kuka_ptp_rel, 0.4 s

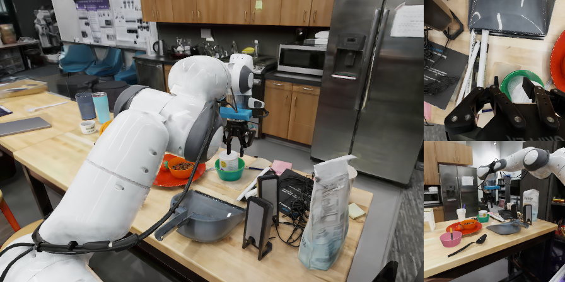R joints -13 44 24 -60 -16 90 10, 696 12 134, -23 -3 -97, 3 100 -4, 49. Camera -122 -336 623, 79 43 -44, 46 -89 -3

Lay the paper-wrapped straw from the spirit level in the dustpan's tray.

PTP_REL {A1 -3.01, A2 4.84, A3 -1.40, A4 2.20, A5 0.93, A6 -10.88, A7 -0.37}
GRIP(32.2)
